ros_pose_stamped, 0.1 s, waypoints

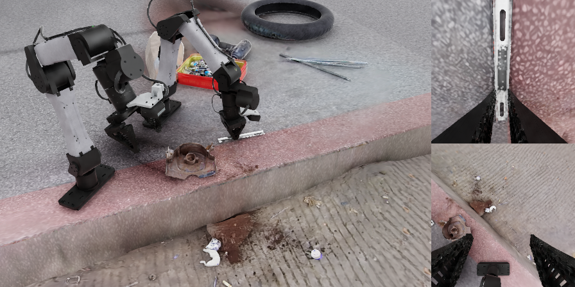R 279 -282 312, 48 -1 -88, -2 -100 1, 94. L 317 201 18, 9 9 -99, 70 -71 0, 21. Camera 754 -940 881, -33 73 -59, 91 41 0
right_pose: {position: {x: 0.2791, y: -0.2815, z: 0.3124}, orientation: {x: 0.969, y: -0.010, z: 0.245, w: 0.005}}
right_gripper: {position: 0.0940}
left_pose: {position: {x: 0.3170, y: 0.2006, z: 0.0180}, orientation: {x: -0.924, y: -0.377, z: -0.060, w: 0.025}}
left_gripper: {position: 0.0210}

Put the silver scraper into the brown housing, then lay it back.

right_pose: {position: {x: 0.2791, y: -0.2815, z: 0.3125}, orientation: {x: 0.969, y: -0.010, z: 0.246, w: 0.005}}
left_pose: {position: {x: 0.3200, y: 0.2109, z: 0.0165}, orientation: {x: -0.923, y: -0.377, z: -0.071, w: 0.036}}
left_gripper: {position: 0.0000}
